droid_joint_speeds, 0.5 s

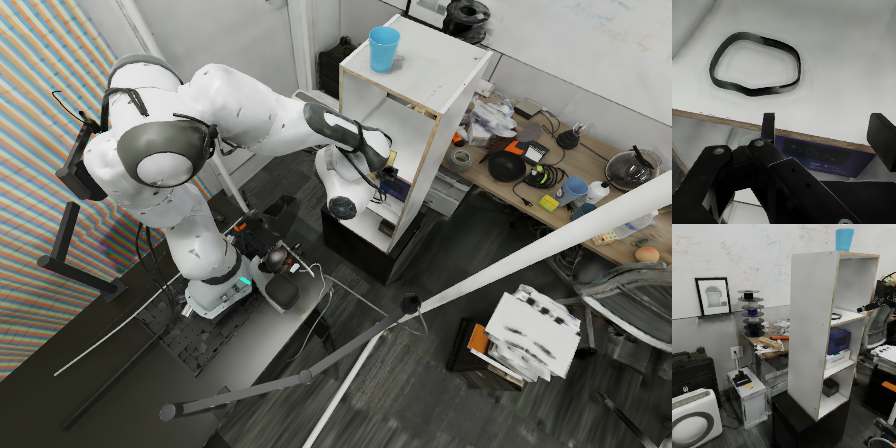R joints -22 -2 -5 -144 110 143 39, 545 -174 59, 84 22 -49, 27 -96 1, 69. Camera -24 -474 849, 35 30 -89, 65 -76 0

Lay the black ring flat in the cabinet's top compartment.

[0.00, -0.01, 0.00, 0.00, 0.00, 0.01, 0.02, 0.00]
